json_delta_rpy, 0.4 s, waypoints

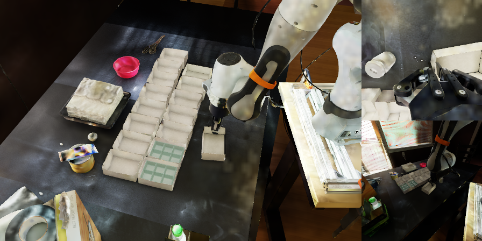R 435 -2 23, 1 -2 -100, 30 95 -1, 15. Camera 580 717 916, -1 -65 -76, -100 1 0

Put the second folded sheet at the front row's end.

{"arm": {"position": {"x": 3.9, "y": 7.3, "z": -1.0}, "rotation": {"roll": 0.8, "pitch": 0.6, "yaw": 14.9}, "grip": 0.00}}
